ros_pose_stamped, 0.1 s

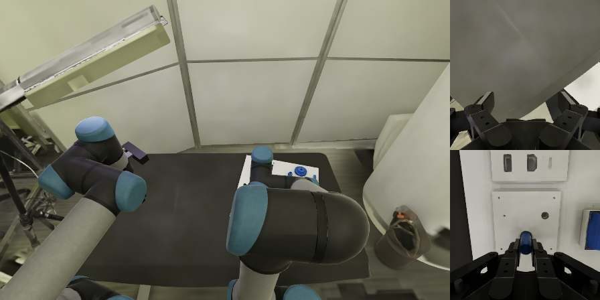R 440 -197 69, 0 0 -100, -31 -95 0, 15. L 331 247 320, 2 -2 -100, -66 -75 0, 85. Camera -113 -48 970, 69 -2 -72, -5 -100 -2
right_pose: {position: {x: 0.4401, y: -0.1968, z: 0.0690}, orientation: {x: 0.987, y: -0.158, z: -0.001, w: 0.002}}
right_gripper: {position: 0.0145}
left_pose: {position: {x: 0.3314, y: 0.2474, z: 0.3201}, orientation: {x: 0.935, y: -0.354, z: 0.015, w: 0.005}}
left_gripper: {position: 0.0849}

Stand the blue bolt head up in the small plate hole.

right_pose: {position: {x: 0.4391, y: -0.1969, z: 0.0666}, orientation: {x: 0.987, y: -0.158, z: -0.001, w: 0.002}}
right_gripper: {position: 0.0003}
